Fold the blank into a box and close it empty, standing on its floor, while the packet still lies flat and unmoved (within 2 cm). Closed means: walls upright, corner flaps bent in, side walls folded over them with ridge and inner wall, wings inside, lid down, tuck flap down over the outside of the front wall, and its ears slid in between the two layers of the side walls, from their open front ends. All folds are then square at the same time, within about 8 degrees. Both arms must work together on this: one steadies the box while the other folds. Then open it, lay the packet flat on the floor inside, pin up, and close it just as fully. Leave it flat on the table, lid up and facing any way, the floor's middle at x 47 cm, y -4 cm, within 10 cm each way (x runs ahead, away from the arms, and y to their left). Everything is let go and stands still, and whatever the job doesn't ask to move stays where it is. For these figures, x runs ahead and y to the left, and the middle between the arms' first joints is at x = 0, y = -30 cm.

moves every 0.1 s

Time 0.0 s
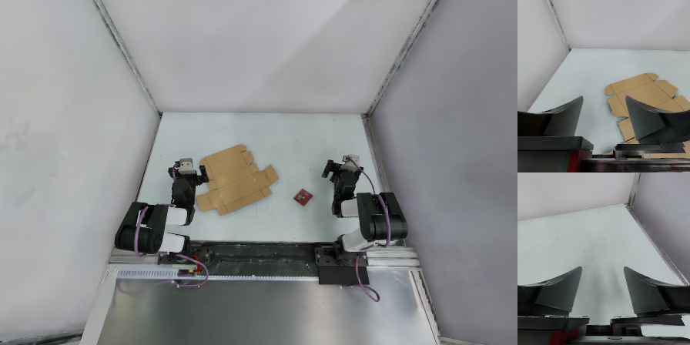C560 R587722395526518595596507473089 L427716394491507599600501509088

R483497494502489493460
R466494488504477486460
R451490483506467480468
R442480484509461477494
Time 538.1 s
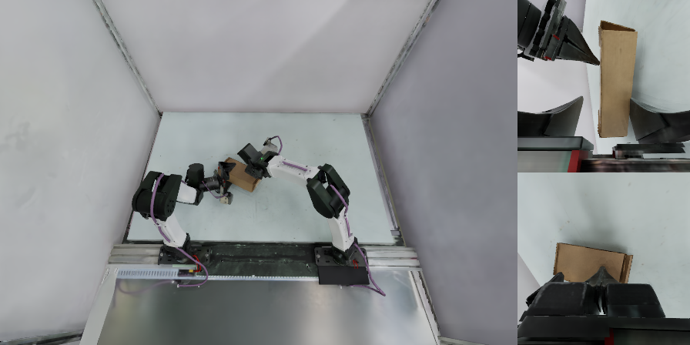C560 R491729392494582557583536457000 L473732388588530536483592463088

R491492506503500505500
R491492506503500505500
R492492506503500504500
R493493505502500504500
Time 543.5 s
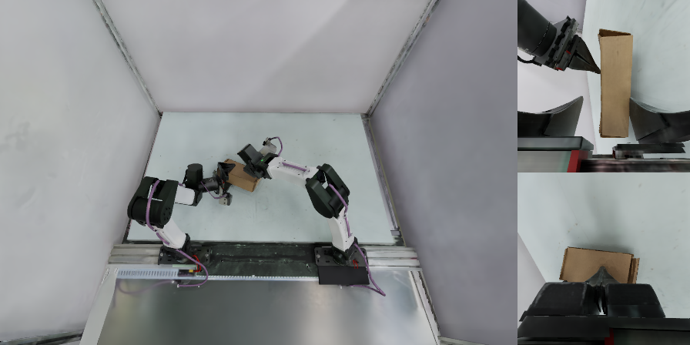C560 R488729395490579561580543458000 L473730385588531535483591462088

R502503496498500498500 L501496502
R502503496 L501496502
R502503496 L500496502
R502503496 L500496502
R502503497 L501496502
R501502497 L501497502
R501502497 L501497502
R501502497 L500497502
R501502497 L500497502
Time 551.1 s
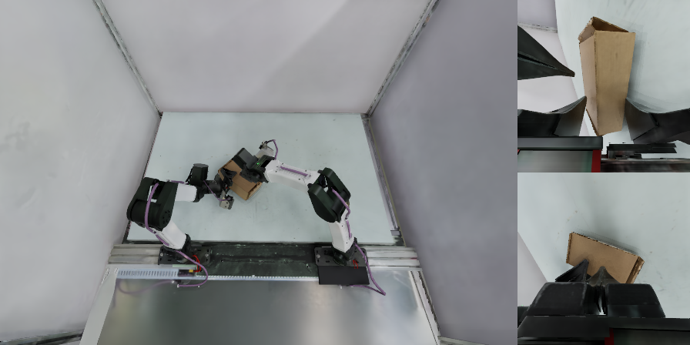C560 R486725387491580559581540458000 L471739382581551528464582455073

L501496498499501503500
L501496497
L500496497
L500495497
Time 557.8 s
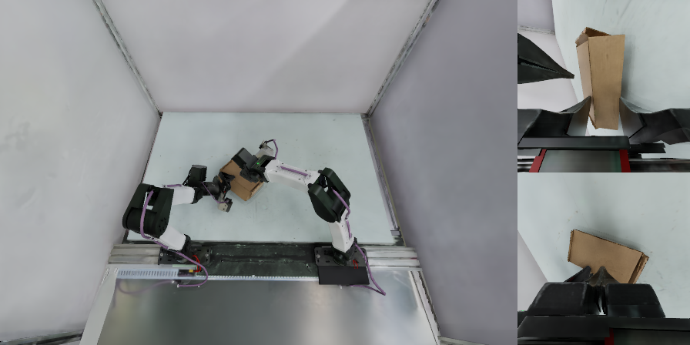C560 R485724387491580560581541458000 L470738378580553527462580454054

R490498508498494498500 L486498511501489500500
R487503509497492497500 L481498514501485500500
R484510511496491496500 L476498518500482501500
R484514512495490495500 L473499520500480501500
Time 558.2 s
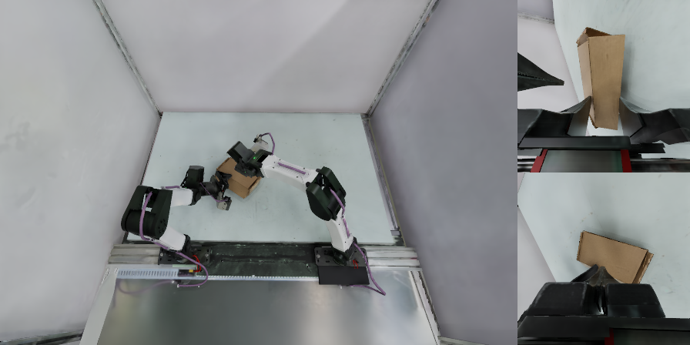C560 R479719391487578561583543463000 L466738381578553534467581451053

R483514514495490495500 L472499521500479501500
R482513516495490496500 L471499521501478501500
R482515515495490496500 L472497521501478501500
R484518514495490496500 L473495522502479501500
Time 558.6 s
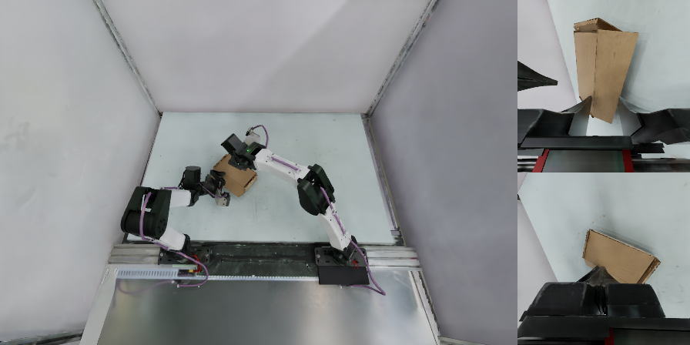C560 R472718398483578560585542469000 L460739384570554546475579444052

R490520508495491496500 L479494519503483501500
R492521506495492496500 L481495516503485501500
R493520505495493497500 L483495514503487501500
R491517507496494498500 L483496513502488501500
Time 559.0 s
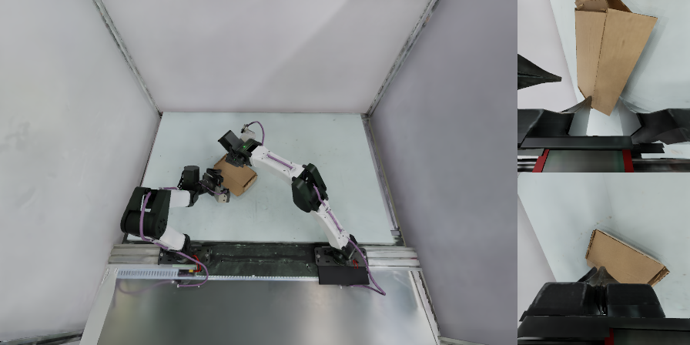C560 R468720401481579558587541473000 L456739387565555553480579442052

R494517505496495498500 L486496512502490500500
R496518504496496498500 L488496511502491500500
R497517503497496498500 L490496511502492500500
R495516505497496498500 L490497510502492501500
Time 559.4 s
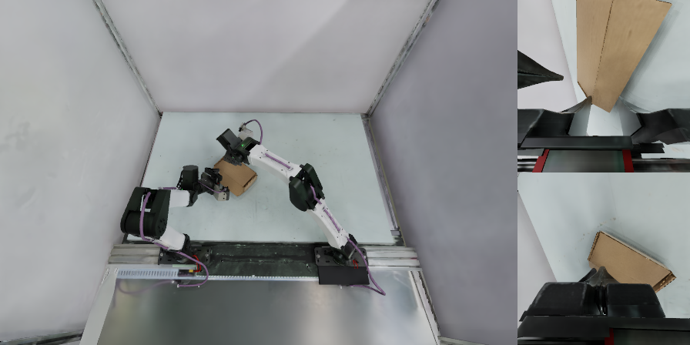C560 R466720403480579558587541474000 L454739389563555555483579441052

R496516504497496498500 L490497510502492501500
R496516505497496499500 L491497510502493501500
R498517503497497499500 L491497509502493501500
R499516502497497499500 L492497509502494501500
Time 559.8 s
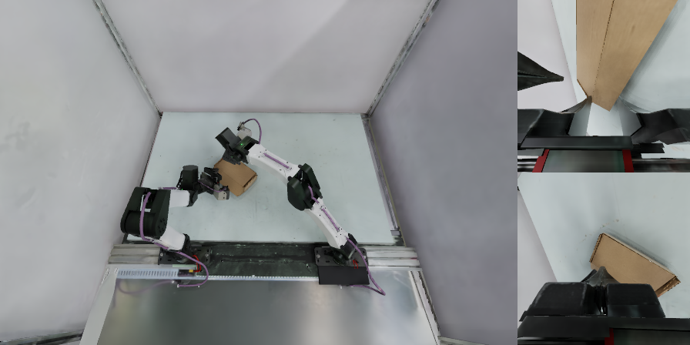C560 R464721405479579558587542475000 L453739389561555557484579441052

R499515502497497499500 L493497508503495501500
R499514501497497499500 L494497508503495501500
R499514500497497499500 L494497508503495500500
R500515500497498498500 L495498506502496500500
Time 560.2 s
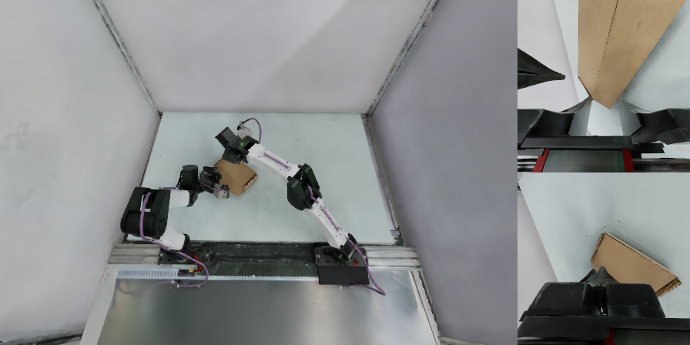C560 R464720405478578558587542475000 L452738391560554559485580442052

R500516500497498498500 L496500504
R501514500497498498500 L498502501
R501510499498498499500 L499503500
R501503499 L500503499
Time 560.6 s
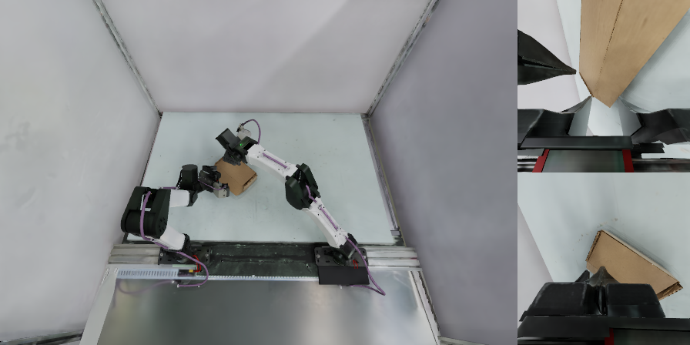C560 R464725405479580556588540476000 L451737392558553562486581443052

L500503498
L501502498
L501501498
R499498499
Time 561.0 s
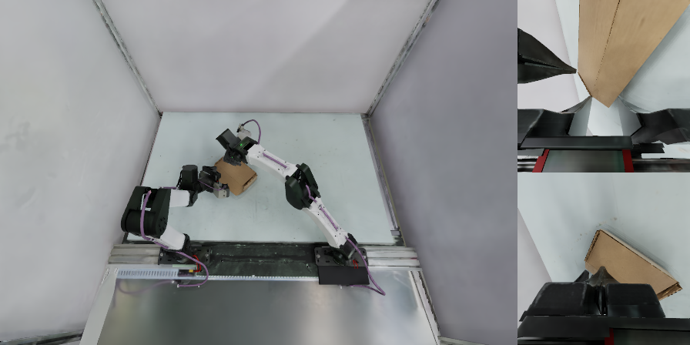C560 R465726405479581555589539476000 L451738392558554561486581442052

R499496500
R498493501
R498492501
R499493500
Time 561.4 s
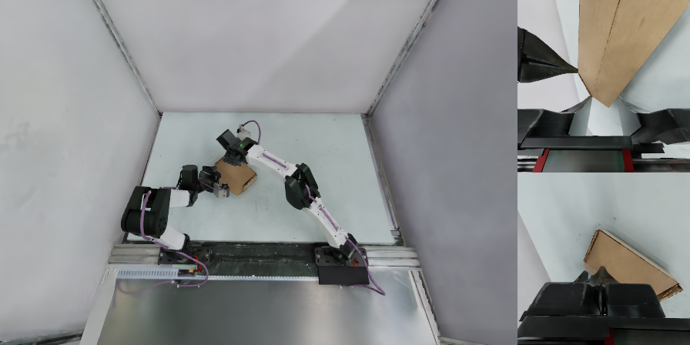C560 R465726405479581555589539476000 L451738392558554561486581442052

R499493500
R499493500
R500493500
R500494500
R500494500
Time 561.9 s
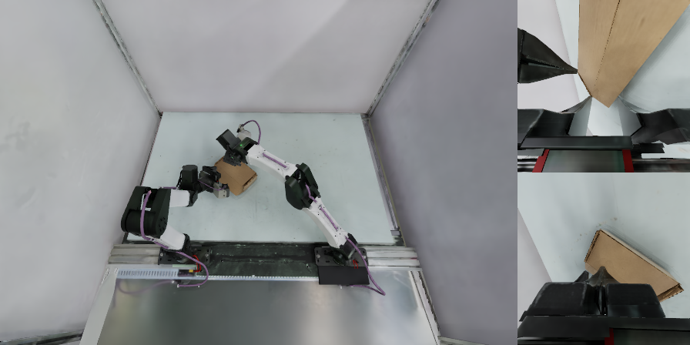C560 R464726405479581555589540476000 L451738392558554561486581442052

R500494500
R500496500
hold
hold
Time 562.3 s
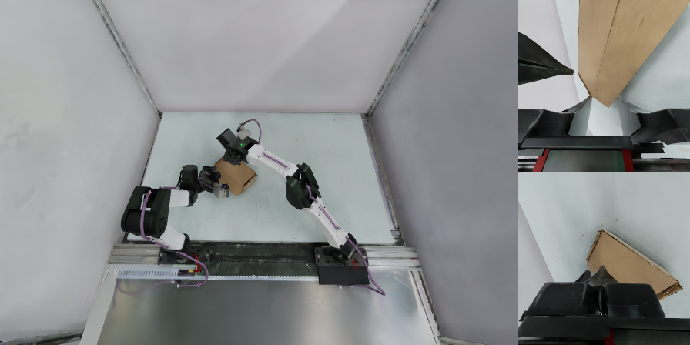C560 R464724405478580556588541477000 L451738392558554561486580442052

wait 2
R504496497498501498500 L498500495499501500500
R508492494497501496500 L496500490
R499477503502499499500 L497498486499503500500
R489466513508496503500 L498494485500505499500
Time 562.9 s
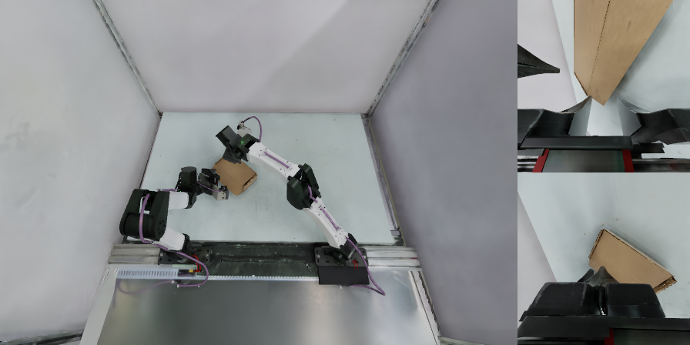C560 R464717405477579557588542477000 L450739388558555560487579440052

R496475506513490499540 L504493485501510497523
R508495494515484493540 L510494484500514495523
R523515479514481485537 L513497483499516494518
R523501477518478487507 L515497482499517493500
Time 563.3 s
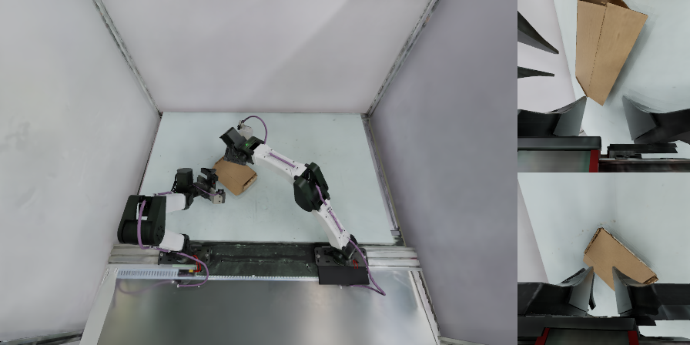C560 R470718401476577559593535492043 L451738384566553553485579441075

R515484480522477492500 L515495483499518492500
R513481480523476493500 L515493483500518492500
R509482483524476494500 L513492488501515493500
R507485485524476495500 L510490494502513494500
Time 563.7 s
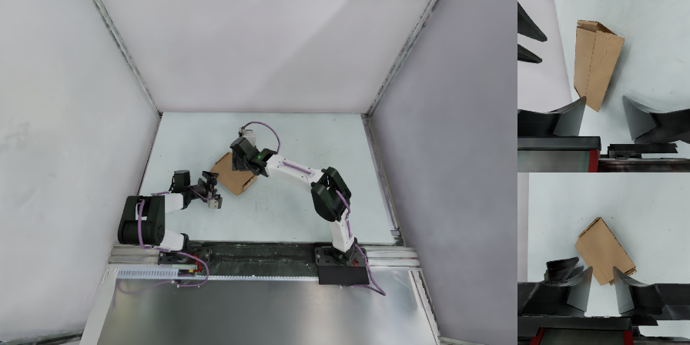C560 R477713393469570565595528516044 L454738379575550544483578440075

R507493484525475497522 L507489499503509496500
R509499482526473498522 L504489503503506497500
R511504479526472500516 L504491504503504498500
R510504478526470501500 L503492505502503498500
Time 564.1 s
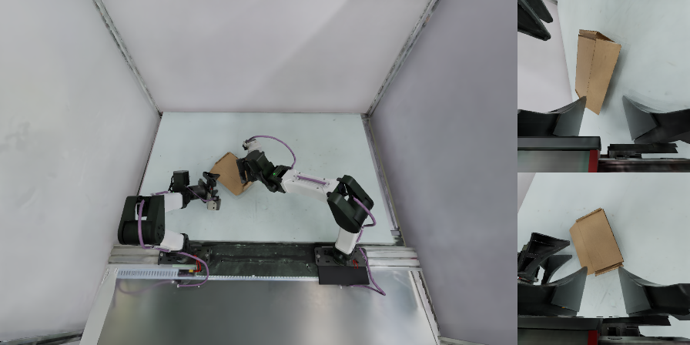C560 R484714385458559569590517541066 L455737377579548539481579441075

R511504478524472502500 L502492506502503499500
R513505479523475503500 L502492506502502499500
R505509489518481504500 L501493506502502499500
R497514498514487505500 L501497502
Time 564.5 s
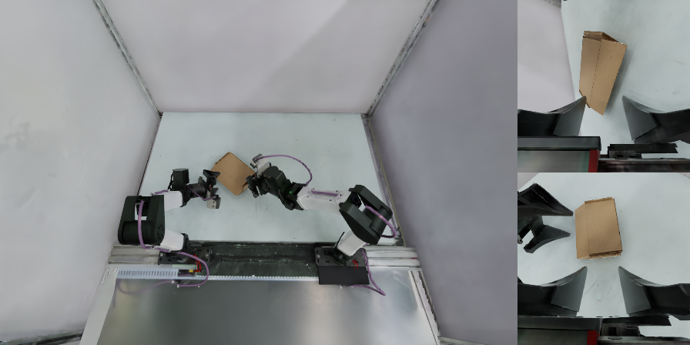C560 R492719376441547566577506564066 L456735378580546539481580444075

R490517507511491506500 L500500500
R488524507509493505500
R495541502504494500500
R500551499501495497500
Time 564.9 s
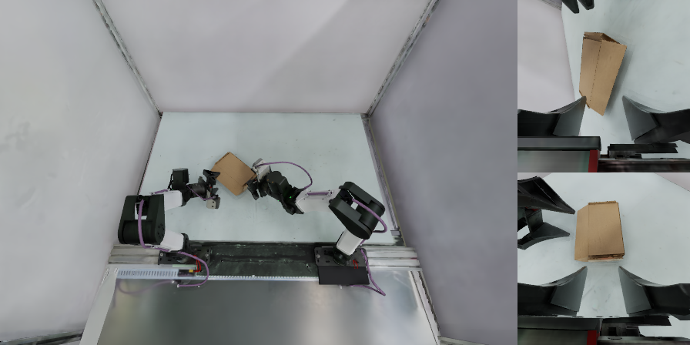C560 R491725376437540566573503568066 L456735378580546538481580443075

R501539499500496497500
R500525500500497499500
R498511502501497501500
R497508502501497501500
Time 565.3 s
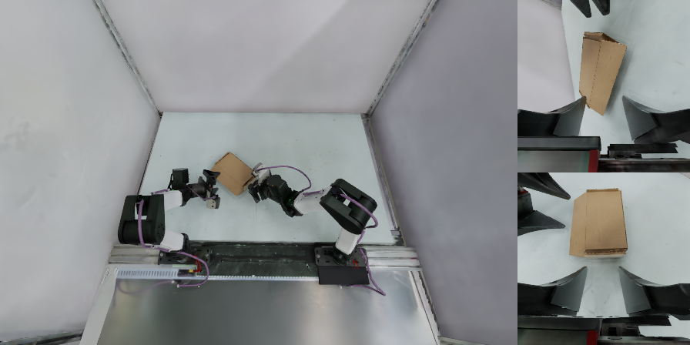C560 R491730376437541566572502569066 L456735378580546538481580443075

R498511500
R499513499
R500513498
R501511498
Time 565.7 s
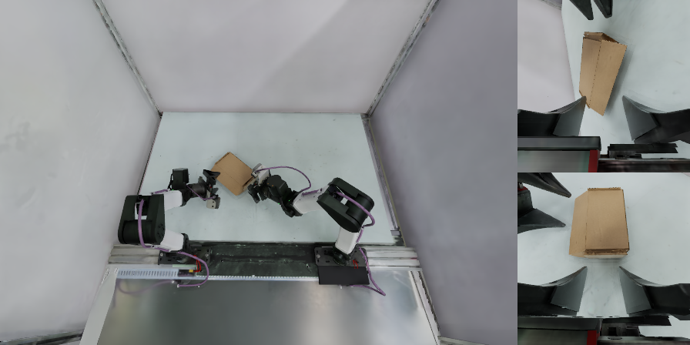C560 R491732376435541564571502570066 L456735378580546538481580443075

R501506499
hold
hold
hold
